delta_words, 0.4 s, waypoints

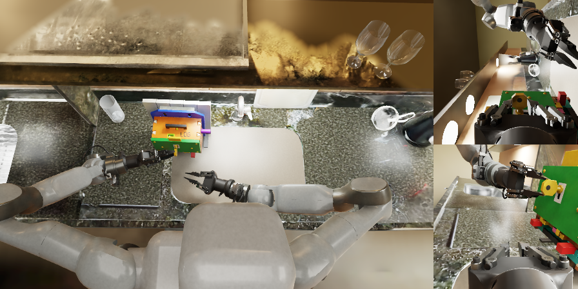R -102 1137 270, -91 26 32, 28 -17 94, 18. L -148 1039 332, 98 -2 21, 2 100 -1, 27. Camera 1217, 1 94 33, 100 -1 0

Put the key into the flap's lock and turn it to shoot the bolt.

R right 0 tipaway 0 open 1 L right 1 up 3 away 1 tipaway 1 tipleft 11 close 12
